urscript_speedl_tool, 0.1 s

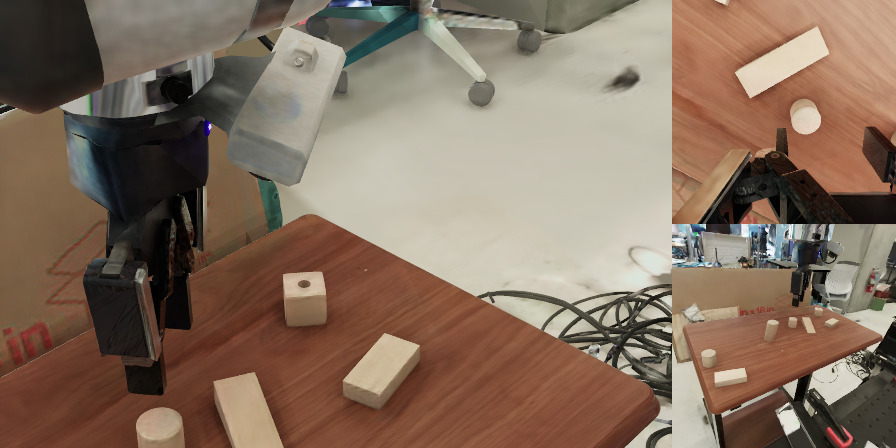R -102 413 518, 1 100 -3, -13 -3 -99, 59. Camera 508, 0 54 84, 100 0 0

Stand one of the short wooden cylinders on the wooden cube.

speedl(in_tool([-0.002, 0.001, 0.030, 0.03, 0.00, -0.07]), a=5)
rq_move(85)
